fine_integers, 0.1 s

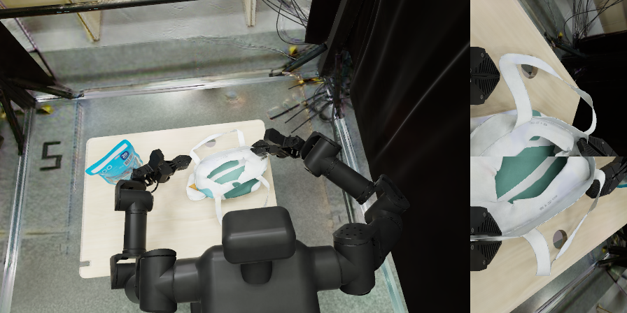R 498 -76 80, 30 61 -73, 93 -37 7, 6. L 491 205 51, 47 -68 -57, -82 -57 0, 0. Camera -19 38 1340, 36 -2 -93, -10 -99 -2
49756,-7599,8001,-21578,-15012,-9073,622,49096,20478,5083,21734,-11372,11448,0

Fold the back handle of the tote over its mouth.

49758,-7601,8004,-21580,-15007,-9058,0,49419,18973,4782,21723,-11341,11446,0
